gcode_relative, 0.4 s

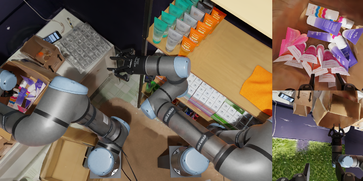R 389 154 587, 22 90 -38, -98 21 -6, 47. L 374 687 302, 0 -5 -100, 100 -8 0, 38. Camera -12 64 1463, 31 -1 -95, -1 -100 1

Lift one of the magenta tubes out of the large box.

T1 G91 G1 X0.6 Y0.3 Z0.0 A-0.1 B0.2 C-0.3 S47.6
T2 G91 G1 X-0.9 Y-0.6 Z-47.4 A0.0 B-0.1 C-0.1 S37.5
